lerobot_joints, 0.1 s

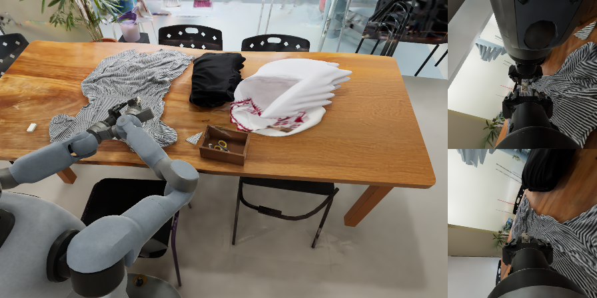R joints -1 78 -42 65 133 24 25, 781 74 125, 87 31 -38, -26 -38 -89, 25. L joints 20 -58 28 -83 10 27 -9, 739 92 129, 96 -22 -17, -25 -38 -89, 39. Camera -118 -487 1035, 60 10 -80, 17 -99 0
{"right_j1.pos": -0.7, "right_j2.pos": 77.7, "right_j3.pos": -41.7, "right_j4.pos": 64.7, "right_j5.pos": 133.2, "right_j6.pos": 24.0, "right_j7.pos": 25.1, "right_grip.pos": 24, "left_j1.pos": 19.9, "left_j2.pos": -58.0, "left_j3.pos": 27.6, "left_j4.pos": -83.3, "left_j5.pos": 9.7, "left_j6.pos": 26.6, "left_j7.pos": -9.1, "left_grip.pos": 38}

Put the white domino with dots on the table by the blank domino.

{"right_j1.pos": -0.7, "right_j2.pos": 77.7, "right_j3.pos": -41.7, "right_j4.pos": 64.7, "right_j5.pos": 133.2, "right_j6.pos": 24.0, "right_j7.pos": 25.1, "right_grip.pos": 13, "left_j1.pos": 19.5, "left_j2.pos": -60.0, "left_j3.pos": 28.0, "left_j4.pos": -80.6, "left_j5.pos": 10.9, "left_j6.pos": 27.0, "left_j7.pos": -10.7, "left_grip.pos": 39}
